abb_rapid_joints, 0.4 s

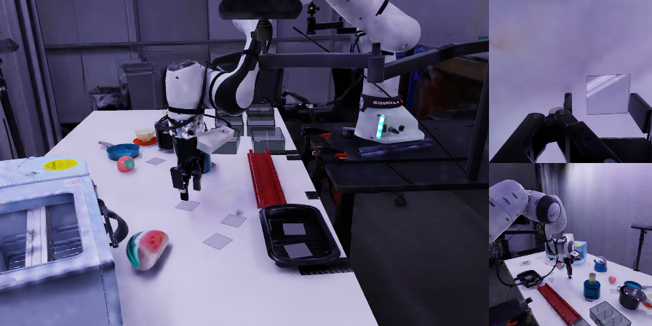R joints 9 51 19 -94 -24 141 68, 600 304 34, -1 0 -100, 44 90 0, 61. Camera 500 1313 534, -4 -92 -38, -100 5 0
MoveAbsJ [9.3,50.9,19.2,-93.8,-24.3,141.0,67.6], vmax, fine, tool0;
g_MoveTo 61.4;

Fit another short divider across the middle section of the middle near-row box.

MoveAbsJ [11.3,53.6,18.5,-89.7,-26.0,140.2,67.9], vmax, fine, tool0;
